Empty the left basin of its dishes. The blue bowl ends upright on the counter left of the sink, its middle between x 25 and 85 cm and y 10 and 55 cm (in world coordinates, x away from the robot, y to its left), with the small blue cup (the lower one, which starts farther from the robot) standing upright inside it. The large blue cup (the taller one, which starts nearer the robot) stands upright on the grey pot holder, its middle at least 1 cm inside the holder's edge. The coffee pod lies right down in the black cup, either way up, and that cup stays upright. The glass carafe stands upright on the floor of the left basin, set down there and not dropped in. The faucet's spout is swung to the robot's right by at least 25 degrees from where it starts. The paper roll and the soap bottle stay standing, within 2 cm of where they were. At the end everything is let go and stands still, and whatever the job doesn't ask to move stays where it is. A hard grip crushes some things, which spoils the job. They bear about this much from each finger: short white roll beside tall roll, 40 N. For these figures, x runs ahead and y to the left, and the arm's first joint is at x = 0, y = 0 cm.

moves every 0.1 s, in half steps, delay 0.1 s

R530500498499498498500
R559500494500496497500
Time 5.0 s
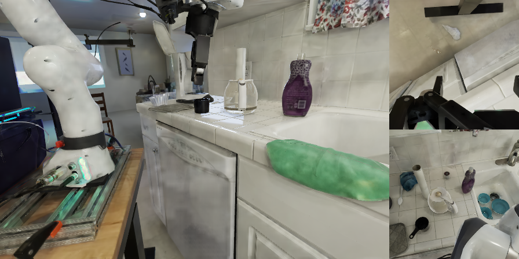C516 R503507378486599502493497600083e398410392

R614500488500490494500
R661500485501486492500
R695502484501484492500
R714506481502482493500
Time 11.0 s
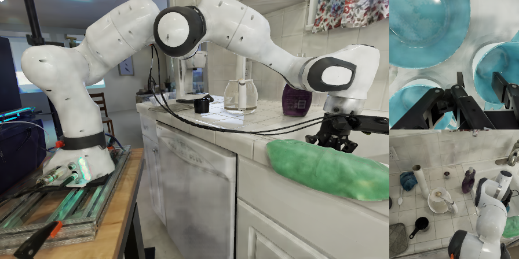C516 R599576386487599503402486512037e494474391

R498528501498502501464
R500514500498502501464
R503502500498502501466
R506498500499502498476
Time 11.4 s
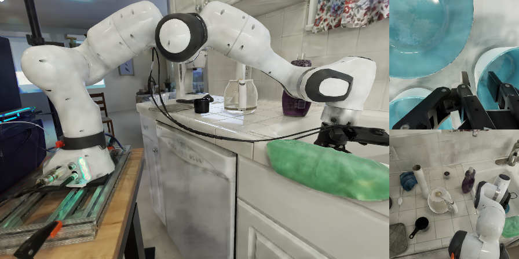C516 R598581386486599503402486512020e494477391

R506498500499502498485
R506498500499502498493
R503500500498502501495
R503500500498502501495
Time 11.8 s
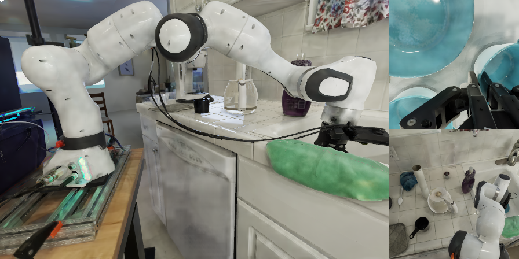C516 R599581387486599503402486512005e494477391

R503478500498500501495
R500456500
R498438501
R494424502
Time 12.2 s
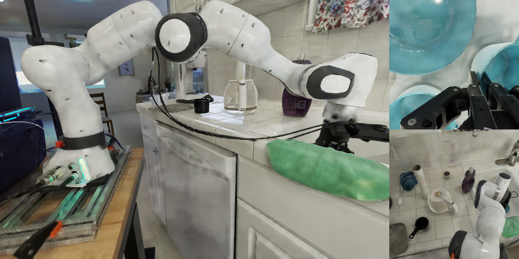C516 R600578386488599502402487513004e494476391

R489436502
R484450503
R481468503
R480482504
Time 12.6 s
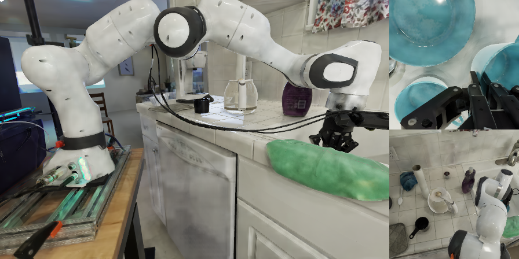C516 R602572386489599502401488513004e494474391

R480486504
R480486504
R484486503
R489486502
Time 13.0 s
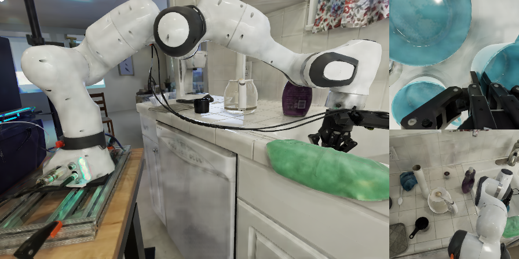C516 R600571386487599502402487513004e493473391

R491490502
R493496501
R496500501
hold
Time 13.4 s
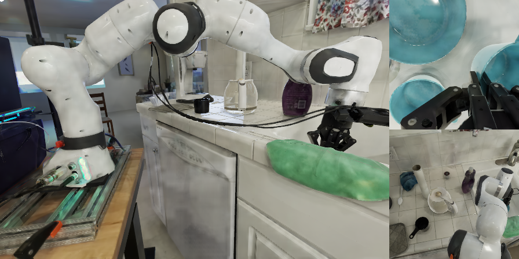C516 R599569386486599502402485512004e493472391

hold
hold
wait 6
R509472498500500497497
R513444497500500494497
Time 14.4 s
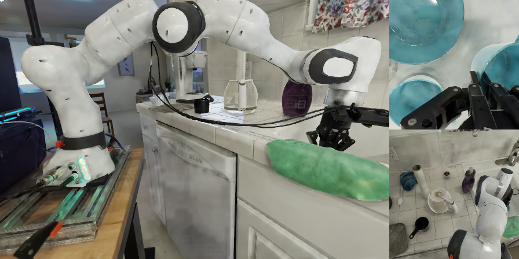C516 R599569387485599502402485512004e493471391

R514392498500500494497
R511350498500502494497
R494320502
R480306507
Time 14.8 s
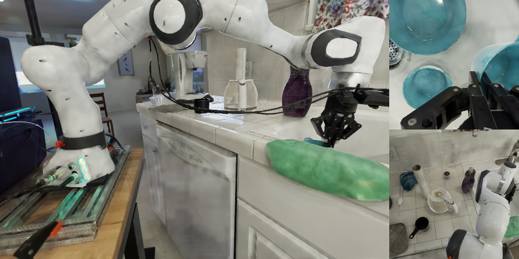C516 R602555386489599502401489513004e491465392

R452312515
R429324525501502504497
R395348541501502510497
R367366554502504514497
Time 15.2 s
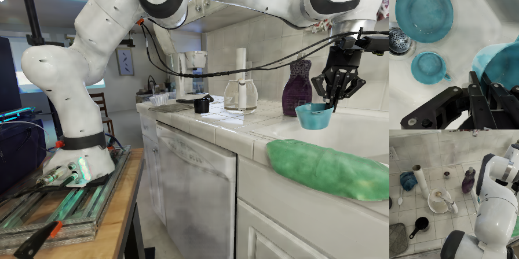C516 R598525388491600501401490514004e484450393

R346392575502506514497
R333412589503510513497
R325432607505512512497
R322444615505514512497
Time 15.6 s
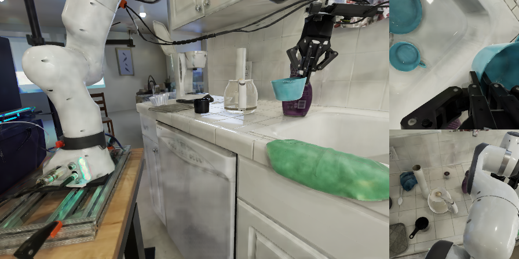C516 R580507398485599501403485518004e470432396

R324456624505516509497
R326464627505518506497
R332470630505518503497
R340476630507520502497
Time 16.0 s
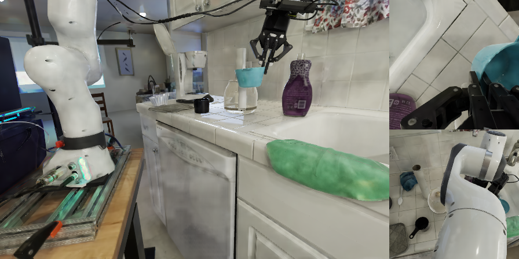C516 R555499416479598503405479525004e452418400

R350482632507520499497
R357488634507520499497
R363496638506520498497
R366502642507520496497
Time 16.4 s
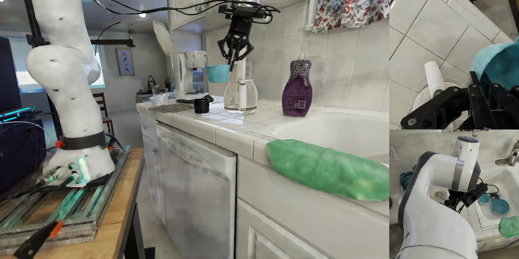C516 R532496436477597505409476534004e434411402

R371512644507520496497
R375518646507520496497
R382528645506518498497
R387534648507518499497
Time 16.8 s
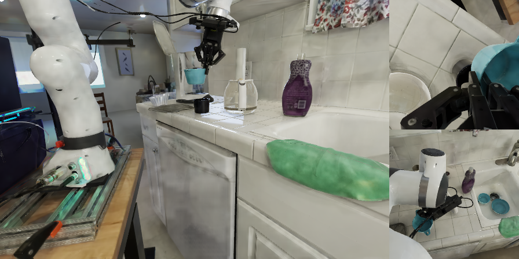C516 R511499457477597508413476542004e420409403

R394544650507516499497
R401552652507516499497
R410564652508514501497
R414570654508514501497
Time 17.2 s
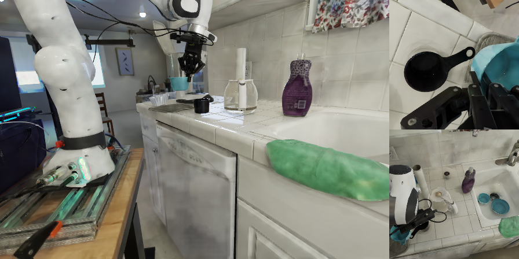C516 R493507478477597509416476548004e415409404

R432580636508512501497
R450588620510510502497
R474582586508506503497
R493572562510506505497
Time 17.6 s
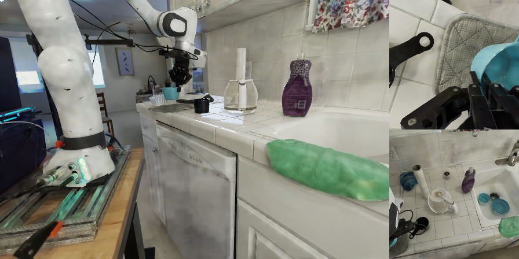C516 R480520494479597511418477552004e417409408

R505550546508504503497
R510532539508504503497
R507516536507502502497
R507508536507502502497
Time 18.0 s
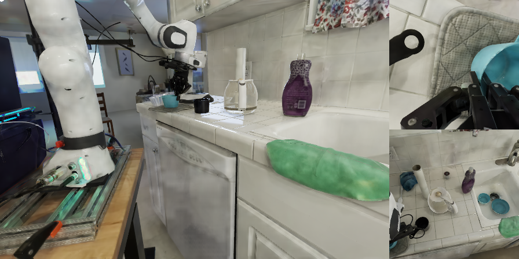C516 R479529496478597511419475553004e422410410

R506502534508500501497
R506504534508500501497
R506504534507500502523
R505504533507500502523
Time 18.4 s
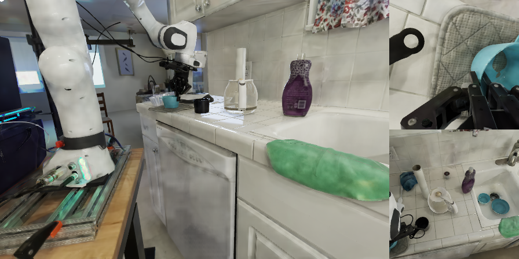C516 R480530497478597512419475553004e423410411

R505504533507500502521
R506502532507500502512
R506498532508500501500
R505496530507500502500
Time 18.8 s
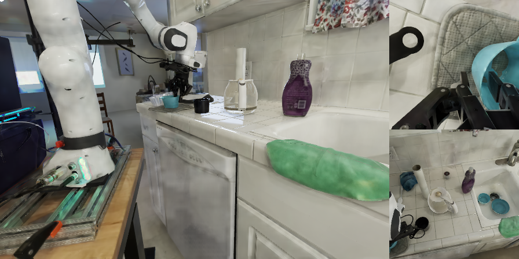C516 R480531497478597512419475553026e424410411

R504494523
R504494517
R504496510
R503498503
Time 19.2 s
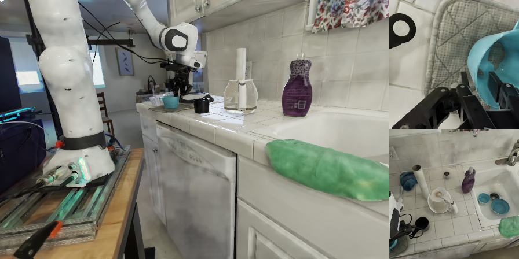C516 R480530501477596515420473553026e425411412

hold
R499500496
R499498496
R499498496
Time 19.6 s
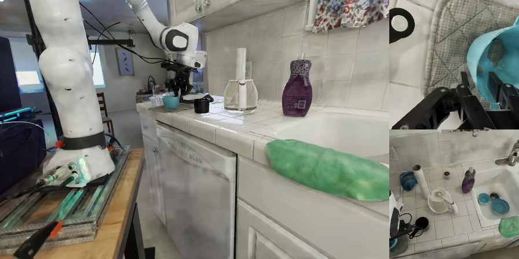C516 R480530501477596515420473553026e426411412

R499498496
R499498496
R499498496
R499498496
R499498496
R499498496
R499498496
R499498496
R499498496
R499498496
R499498496
R505464493
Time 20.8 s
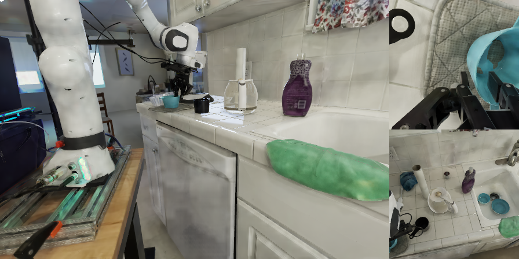C516 R480531501477596515420472553026e426411412

R511430491
R523412475499502496500
R533408458498504494500
R551436419495508491500
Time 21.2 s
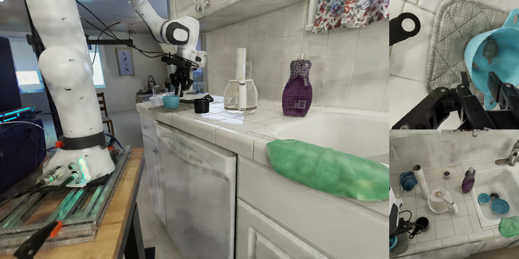C516 R482522499477596514420473553026e422410410

R566464384492510491500
R588492355488512489500
R603508334487512488500
R610518331484512488500
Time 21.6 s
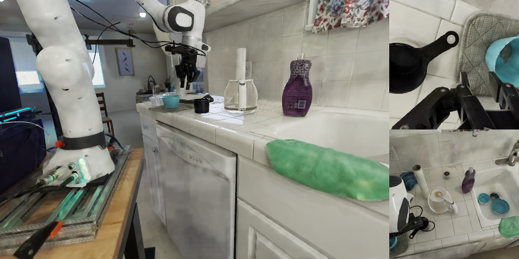C516 R493515484481597514422476558026e416409406

R613520331484512488500
R615522337484512488500
R619524344484512488500
R624528350484512488500
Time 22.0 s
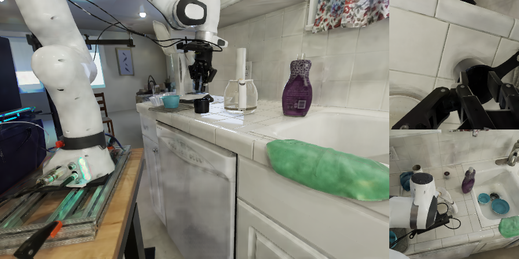C516 R510516458486599509426484565026e418409403

R635532357487510488500
R646536363487510488505
R653538365487510488500
R657540364487510488500
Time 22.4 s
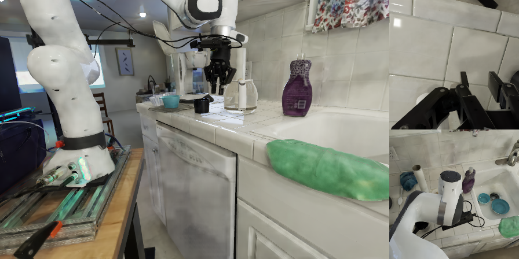C516 R526518434492600504430491571029e424409401

R658540365485508489500
R664546369485508489500
R667552372485510489500
R672564378487510488500
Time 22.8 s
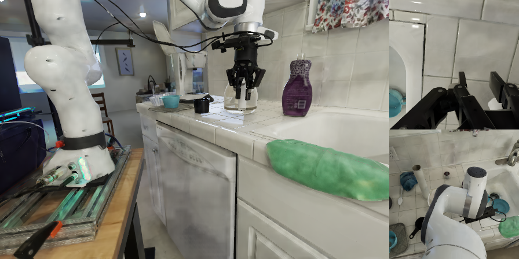C516 R545521412496600499435499576031e437412399

R676574382485510486500
R681588394484510488500
R683600402484510488500
R684618422484512488500
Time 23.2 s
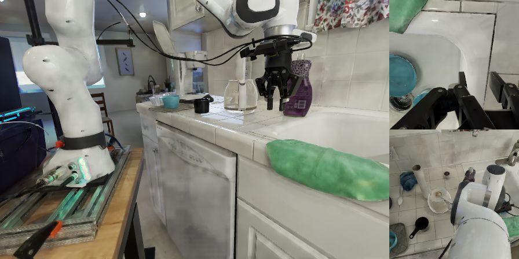C516 R566529394501600493440506580031e454420396

R686634437483514486500
R679652459484516485504
R672664475484514485500
R643664485485512486500
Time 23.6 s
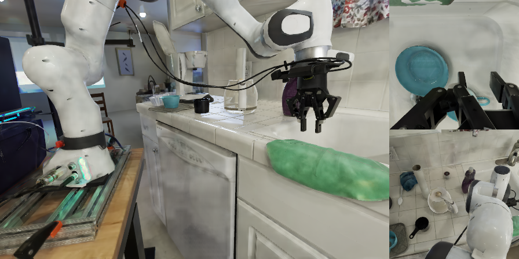C516 R588545383505599488445513583034e473435395

R616658487487510488500
R584630490489506491500
R562604492491504492500
R547566496492504491500
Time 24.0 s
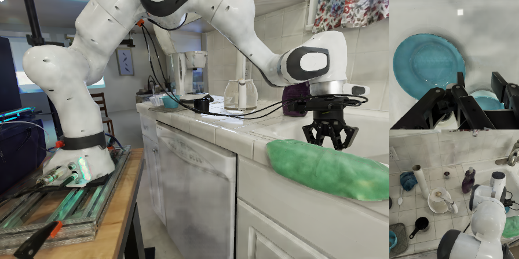C516 R600565381506599484448517584035e486452395

R537538500493504492500
R530522504493502492500
R522516504493502492500
R517518504495502494500
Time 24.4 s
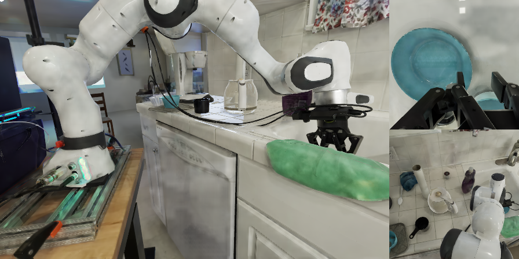C516 R603569380507598484449518584035e489458395

R512522505493502495500
R512522505496502495500
R510518505
R507510502
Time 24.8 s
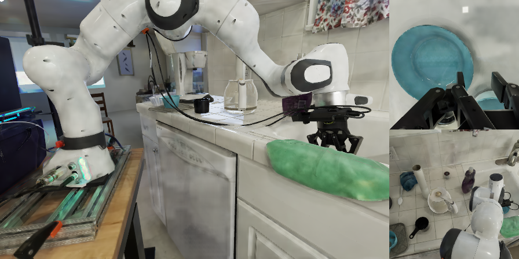C516 R605571380509598482449520584035e489459395

R504500499
R502494496
R500494497
R497496500
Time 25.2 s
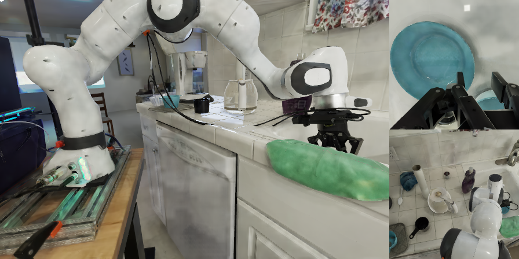C516 R606572380510598481450521584035e490461395

R496498501
R494500502
R494500502
R494500502
R494500502
R494500502
R497522497498500501500
R500546494
R505564490496500501500
R509576486
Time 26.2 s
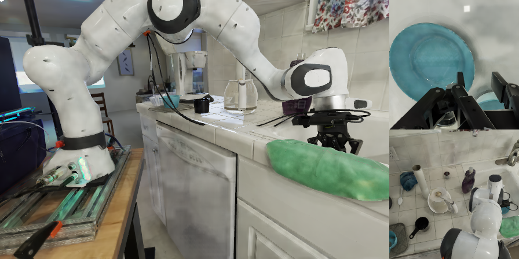C516 R605575380509598481450521584035e490462395

R518568484
R522556486
R523536490497500497465
R523520493497500497465
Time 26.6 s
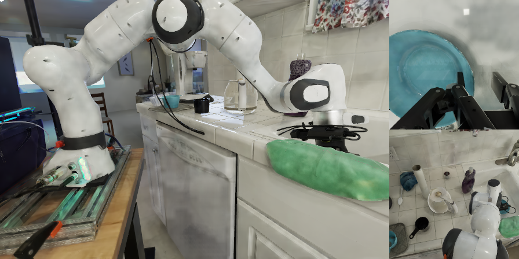C516 R604584379507598480449521584034e492467395

R522510494499500496468
R519504494499500496477
R513504494497500497486
R509508495499502498490
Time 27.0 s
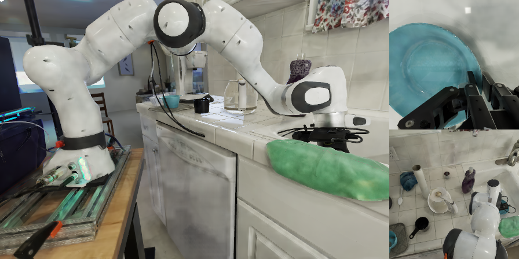C516 R606585379509598480449522583010e493470395

R503514495500502500492
R502516496500502500492
R502494496500502500492
R500472497
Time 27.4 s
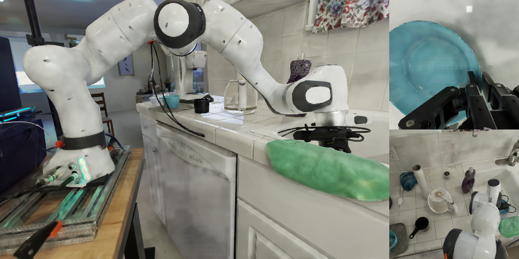C516 R607584378510597479450523584009e493470395

R499448498
R496428498
R491416502
R485410505501500504494
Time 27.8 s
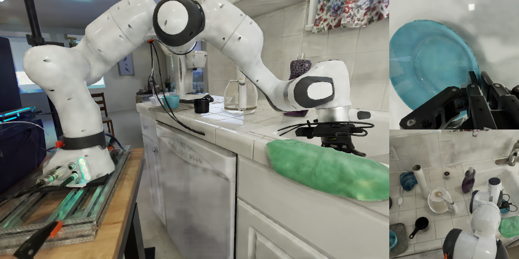C516 R609579377511597479451524584005e492468395

R480432507501498507500
R477454510502498506500
R477470510502498506500
R477478510502498506497
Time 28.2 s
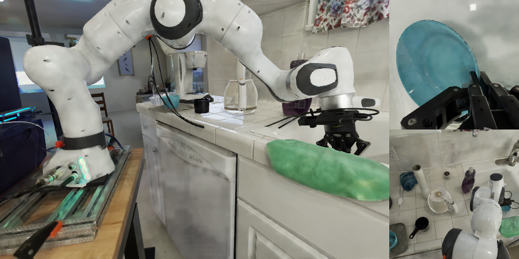C516 R610572377511597478452524584003e491465395

R477478510502498506497
R479476510
R482476510
R487480506
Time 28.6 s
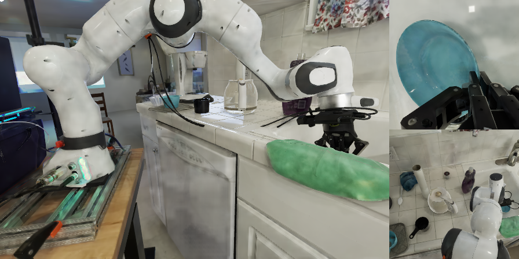C516 R608572377510597478451524584003e491463395

R490490504
R496498501
R500504500
R503506500
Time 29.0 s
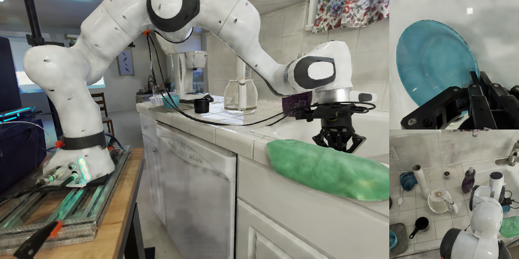C516 R606569378509597479450523584003e490460396

R504506499
R506504500
R507504499
R507504499
R507504499
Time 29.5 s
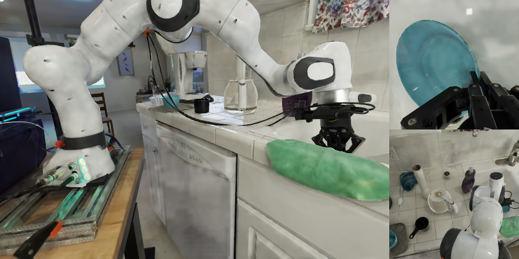C516 R606569378508597479450522584003e490460396

R507502499
R507502499
R491474511500496497497
R477444522499492496497
R450400546496486493497
R422362565495482491497
